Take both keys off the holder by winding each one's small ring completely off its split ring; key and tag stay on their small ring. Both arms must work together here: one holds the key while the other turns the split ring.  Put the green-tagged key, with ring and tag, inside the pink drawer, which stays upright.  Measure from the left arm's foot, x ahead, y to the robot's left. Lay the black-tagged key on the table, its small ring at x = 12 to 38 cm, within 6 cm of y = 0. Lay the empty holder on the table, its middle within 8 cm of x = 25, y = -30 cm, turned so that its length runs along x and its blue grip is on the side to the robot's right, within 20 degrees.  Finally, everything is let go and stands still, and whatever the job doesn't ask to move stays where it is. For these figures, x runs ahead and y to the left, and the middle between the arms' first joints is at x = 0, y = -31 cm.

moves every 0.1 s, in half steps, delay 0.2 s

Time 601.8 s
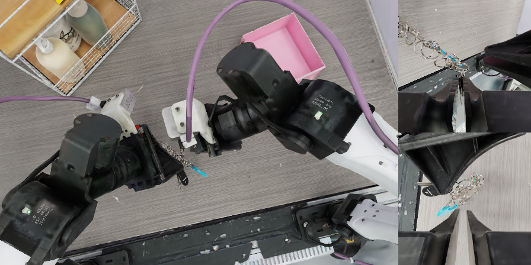C580 R495635267422558477473502596013 L489639261555575538575436517006

R486498499499508506500 L504484521511482498495
R485502503 L502482521511486498495
R489506502 L502482521511490496495
R492508500 L505482517511492496495
R492508500 L505484515511494498495
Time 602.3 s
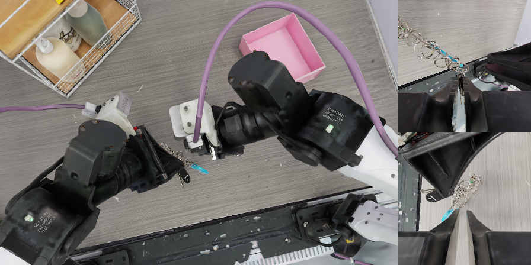C580 R495634267418555482479502598013 L489639262551575542574437523006

R492508498 L504488511507496497495
R494506499 L503494507
R496508499 L499496504
R500506502
R500506502
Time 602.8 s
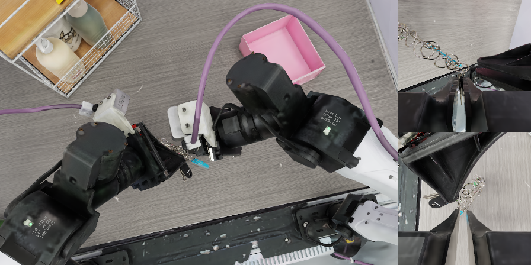C580 R494634267418554482480501598013 L490637264550572548572435523006

R500504502
R500504502
R500504502
hold
hold
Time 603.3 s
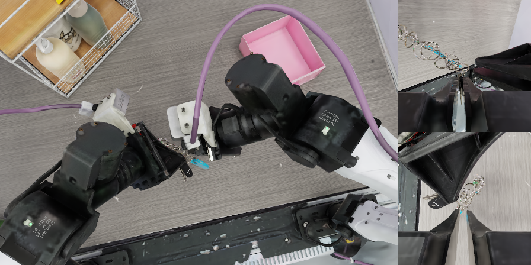C580 R494634267418555482480502598013 L490637264550572548572435523006

hold
hold
hold
hold
hold
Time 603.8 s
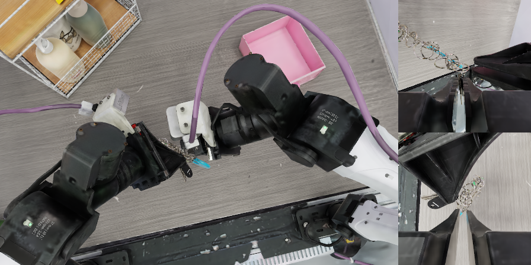C580 R494635267418555482480502598013 L490637264550572548572435523006

hold
hold
hold
hold
hold
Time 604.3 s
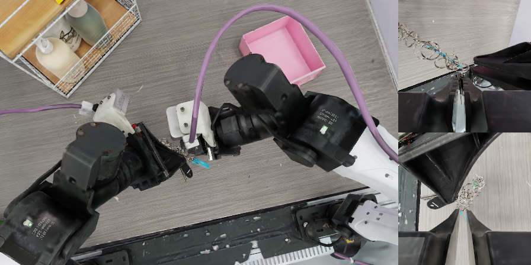C580 R494635267418555482480502598013 L490637264551572548572434522006

hold
hold
hold
hold
hold
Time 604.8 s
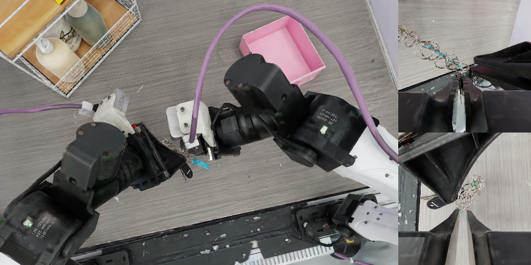C580 R494635267418555482480502598013 L490637264551572547572435523006

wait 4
R496500499501500496500
R494502499501502494500
R492504500502504492500
R490504500504506493500
R488502498504506491500
R486502497504506491500
R486502499502508490500
R488504499502510490500
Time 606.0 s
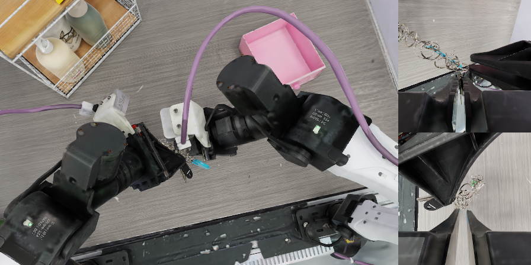C580 R493636267420558483481502598013 L490637263551572547572435523006

R492502498500508492500
R494498499499506494500
R496496499500506498500
R496494497
R497496495
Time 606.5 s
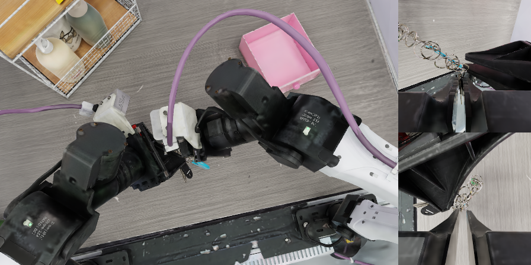C580 R491637267423562486483501599013 L490637263551572547572435523006

R497494495
R497494495
R498494500
R500494500
R500492500
